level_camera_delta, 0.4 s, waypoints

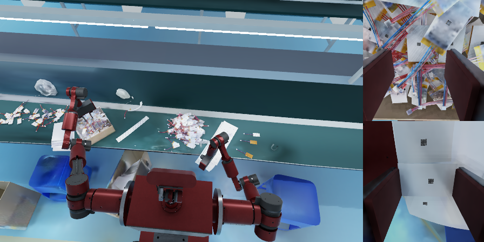R 182 1311 471, -6 99 -10, 59 11 80, 42. L -661 1199 779, -1 100 0, 79 0 61, 41. Camera 1335, 1 84 53, 100 -1 0

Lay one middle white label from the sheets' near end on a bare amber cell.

R503474503500500500496 L500500500500500500501
